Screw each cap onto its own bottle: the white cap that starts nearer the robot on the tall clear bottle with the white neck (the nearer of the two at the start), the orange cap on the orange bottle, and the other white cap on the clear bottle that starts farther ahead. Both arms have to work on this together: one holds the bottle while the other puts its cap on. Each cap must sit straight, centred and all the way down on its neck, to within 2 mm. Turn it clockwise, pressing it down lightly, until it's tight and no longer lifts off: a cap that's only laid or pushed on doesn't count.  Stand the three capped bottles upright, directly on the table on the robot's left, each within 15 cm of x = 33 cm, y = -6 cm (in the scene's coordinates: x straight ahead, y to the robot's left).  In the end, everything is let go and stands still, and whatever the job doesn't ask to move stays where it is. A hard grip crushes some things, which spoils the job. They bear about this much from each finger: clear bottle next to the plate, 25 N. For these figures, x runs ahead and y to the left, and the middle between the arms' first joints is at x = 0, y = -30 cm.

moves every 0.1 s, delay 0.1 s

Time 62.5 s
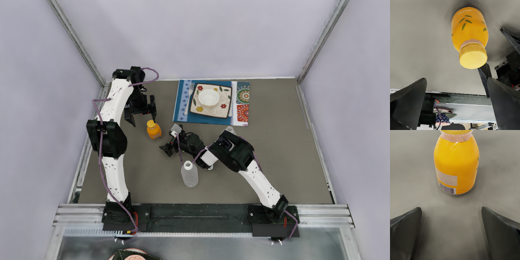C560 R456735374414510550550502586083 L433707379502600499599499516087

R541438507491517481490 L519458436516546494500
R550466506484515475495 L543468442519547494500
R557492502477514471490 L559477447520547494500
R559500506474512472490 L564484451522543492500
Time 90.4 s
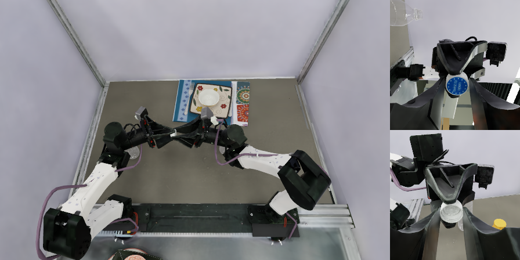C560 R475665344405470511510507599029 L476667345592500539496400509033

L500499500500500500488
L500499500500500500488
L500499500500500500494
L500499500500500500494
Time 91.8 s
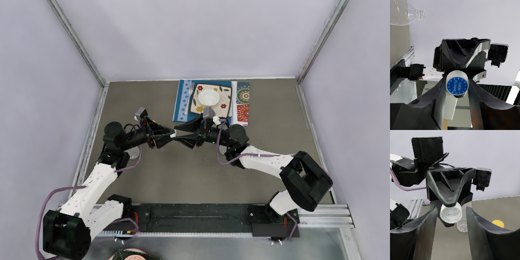C560 R478664344406468512511505599040 L475667345591503541497401512030

R476554495493507490540 L457521530493471526500
R451570496492510486540 L451528530489468532500
R435580501493516483535 L446534525483469539500
R432583509494521481508 L442539519478470543500
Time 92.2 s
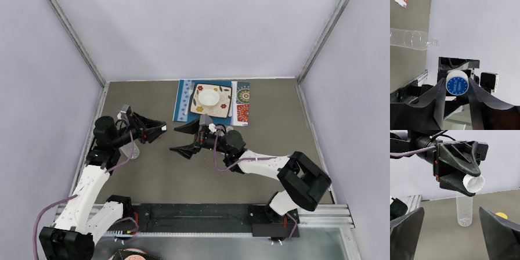C560 R472674340405474515514507599080 L465666354574520564513402516030

R436575518497527482505 L436543510472472547500
R439568522499531483500 L432546503467474549500
R445567522500530484500 L427547496461475550500
R451568521501529484500 L425544489458476551500
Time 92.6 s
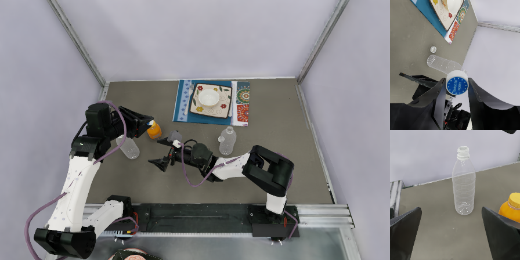C560 R450695340406490533532507595085 L450669360540556573540418541030

R461561523501523487500 L427536483458478549500
R468553523501519489500 L429529479458480548500
R478539521500513492500 L438521477463483543500
R484528517500508494500 L444516478467486538500
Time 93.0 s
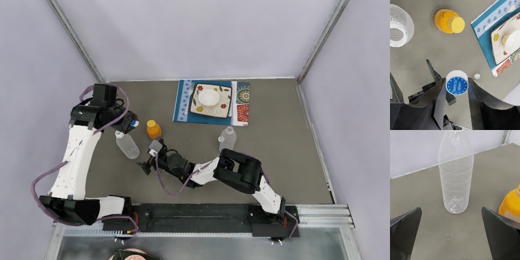C560 R436711345413499550550501587085 L432676362495586551554459574030

R492519508499504496500 L455512479474489530500
R496515503499502496500 L464507481480491524500
R499516501499501496500 L475504484487494516500
R500516500499501496500 L484503487491496511500
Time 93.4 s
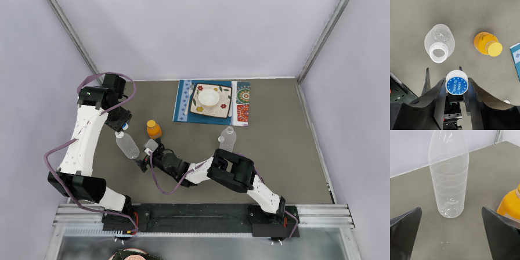C560 R433713349416499554554500584085 L422678360468590530553491584030

R499515500499501496500 L489503490494497507500
R499515500499501496500 L492502493495498505500
R499515499499501496500 L493503495496498504500
R499515499499501496500 L493503495496498504500
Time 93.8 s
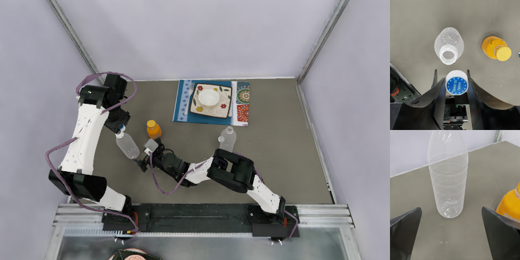C560 R433713349416499554554499584085 L420678358463589527552496585030

R499516499498500496500 L494504496496498504500
R499515498498500496500 L494504496496498504500
R499515498498500496500 L494504496496498504500
R499515499498500496500 L494504496496499504500
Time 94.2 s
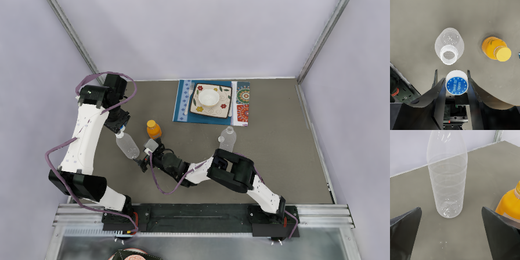C560 R433713349416500555555499584085 L420678358463589527552496586030

R499515499498500497500 L494504496496499503500
R499515499498500497500 L495504496496499503500
R499515498499500497500 L495504496496499503500
R499514498499500497500 L495504496495499503500
R499514498498500497500 L495504496496499503500
R499514499498500497500 L495504496496499503500
R499515498498500497500 L495504496496499503500
R499515498499500497500 L495504496496499503500
R499514498499500497500 L495504496496499503500
R499515498498500497500 L495504496496499503500
R499514499498500497500 L495504496496499503500
R499514499499500497500 L495504496496499503500
R499515498499500497500 L496503497497499503500
R499514499499500497500 L497502498
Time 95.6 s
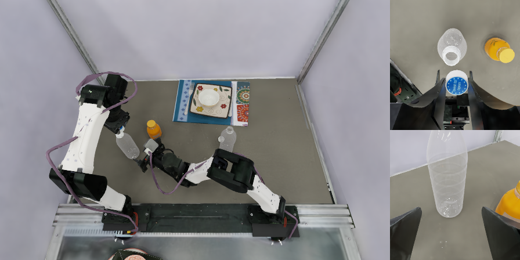C560 R433714349416500555555499584085 L419679357461589525551499586030

R499514499499500497500 L498501498
R499514499498500497500 L499501499
R499514499499500497500
R499514498499500497500
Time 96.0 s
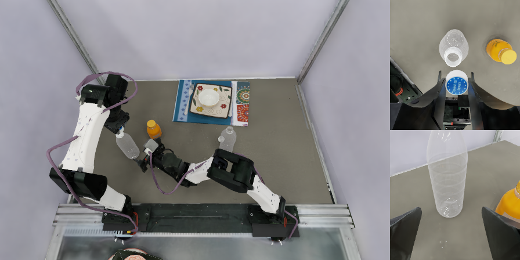C560 R433714349416500555555499584085 L418679357460588524551500586030

R490516502499500497500
R482518505499500497500
R470522512498500497500
R465526516498500495500
R464529519498500494500
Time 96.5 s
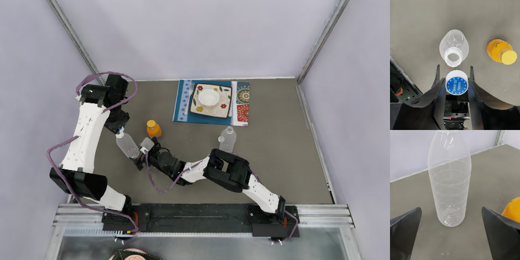C560 R427713351416497555555500584085 L418679357460588524551500586030

R467531520497500494500
R474531516497500493500
R480531515497500493500
R487528510497499493500
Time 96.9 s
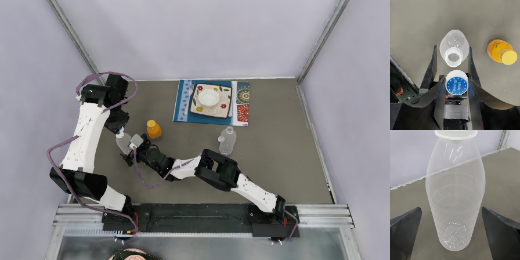C560 R416716357417497555555500583085 L418679357459588524551500586030

R490525506497499494500
R495523502498498494495
R497521500498498495495
R499521499498499495495
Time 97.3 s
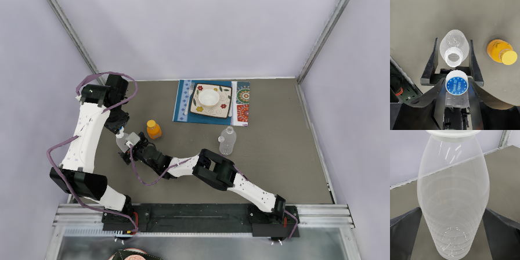C560 R413718359417499555555499583083 L418679357459588524551500586030

R499520499498499496490
R499519500498499496495
R499519500498499496490
R499519500498499496490
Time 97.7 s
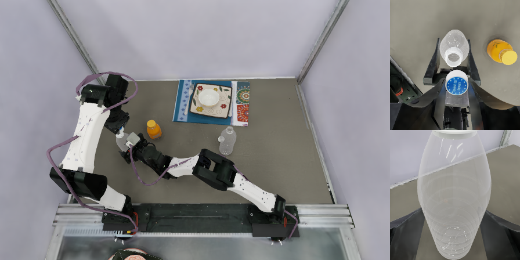C560 R413718359417499555555499583074 L418679357459588524551500586030

R499518499498499496495
R499518500498499496490
R500518499498499496490
R500514499499499497495
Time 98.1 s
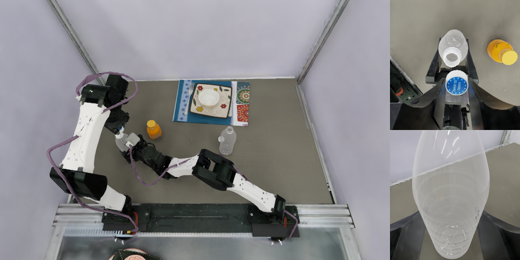C560 R413719359417500555555499583065 L418679357459588524551500586030

R500513499499499497490
R500513499499499497495
R500513499499499497495
R500515499499499497495
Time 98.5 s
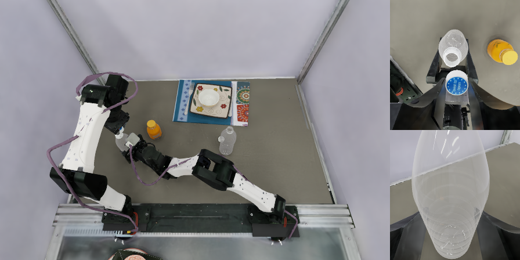C560 R413719359417500555555499583063 L418679357459588523551500586030

R500517500499499497505
R500517499499499497500
R500517499499499497500
R501517499499499497500
R501517499499500497500
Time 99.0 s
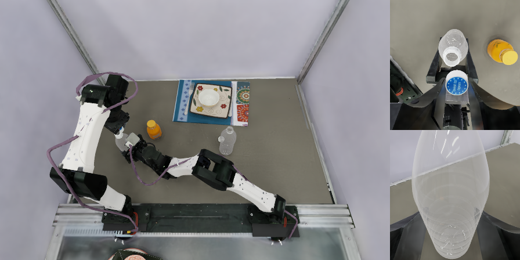C560 R413719359416500555555499584063 L418679357459588523551501586030

R501517499498500497500
R501517499498500497500
R501517499498500497500
R501517499499500497500
R501517499499500497500
R501517499498500497500
R501517499498500497500
R501517500498500497500
R501517499498500497500
R501517499498500497500
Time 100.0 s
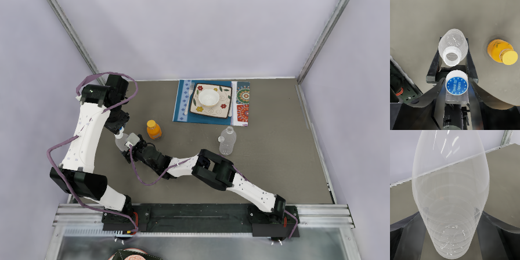C560 R412719359416499555555499584063 L418679357459588523551501586030

R502517499498500496500
R502517499498500496500
R502517499498500496500
R502517499498500496500
R502517499498500496500
R502517499498500496500
R502516499498500497500
R502516499498500497500
R502516499498500496500
R502515499498500496500
R502516499498500496500
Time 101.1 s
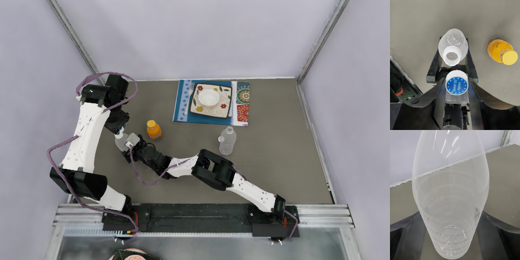C560 R412719359416499555555499584063 L418679357459588523551501586030

R501511499499500497500 L494502501
R501507500499500498500 L489504502
R500503500500500499500 L486508503
R500499500 L484509506
L487508506503501499500
L491506506504501498500
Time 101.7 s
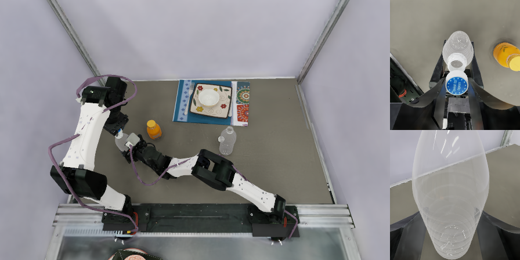C560 R412719359416499555555499584063 L415683357458589519550505587030

L496501505505502498500
L499498504506502498500
L500495504506501497500
L500494502505501497500
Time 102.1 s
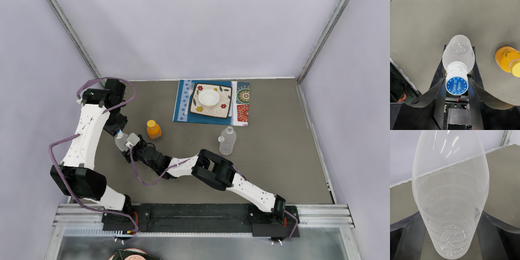C560 R412719359416499555555499584063 L414686358458588520550505586030

L500494502504501498500
L500494502504501498500
L500494501504501498500
L500495501504501498500
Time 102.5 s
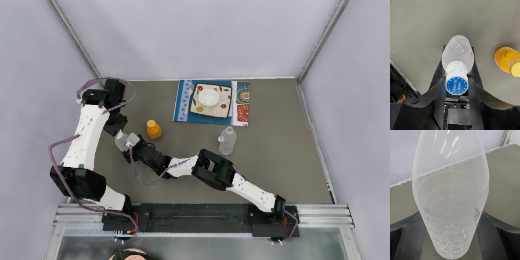C560 R412719359416499555555499584063 L414686358458588520551504586030

L500495501504501498500
L500495501503501498500
L500495501503501498500
L500494501503501498500
L500494501503501498500
L500494501503501498500
L500494501503501498500
L500494501503501498500
L500495501503500498500
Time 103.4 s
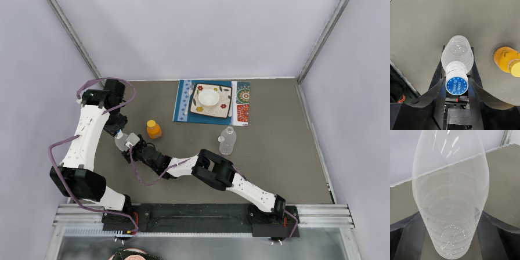C560 R412719359416499555555499584063 L414686358458588521551504586030

L500495501503500498500
L500496501503500498500
L500497502
L500498502
